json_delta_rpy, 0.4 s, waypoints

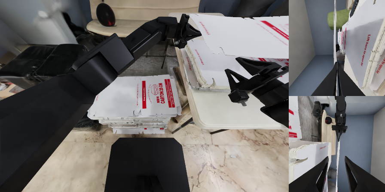R 451 -268 200, 93 38 -5, 4 2 100, 43. L 644 -208 204, -7 -100 -6, 0 6 -100, 1. Base. Camera 217 26 408, 50 0 -87, 0 -100 1

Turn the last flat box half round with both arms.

{"right": {"position": {"x": 55.4, "y": 28.6, "z": -4.5}, "rotation": {"roll": 3.6, "pitch": 0.5, "yaw": -10.7}, "grip": 0.44}, "left": {"position": {"x": 11.6, "y": 3.3, "z": 10.7}, "rotation": {"roll": 0.6, "pitch": -0.9, "yaw": 0.7}, "grip": 0.00}}
